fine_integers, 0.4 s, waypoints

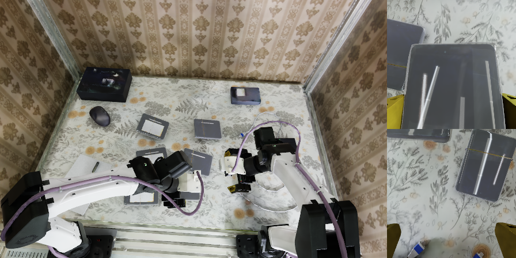R 225 -186 103, 9 60 -80, 98 9 17, 93. L 173 -23 107, 16 -37 -91, -99 -4 -16, 83. Camera -83 -50 884, 53 -1 -85, 0 -100 1
22505,-18563,10277,-17599,-20365,-7591,9300,17303,-2339,10678,20794,-20718,5791,8325

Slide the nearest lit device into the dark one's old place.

19483,-3709,11804,-17601,-19899,-8678,9300,17093,12411,13991,20543,-20632,5926,4257
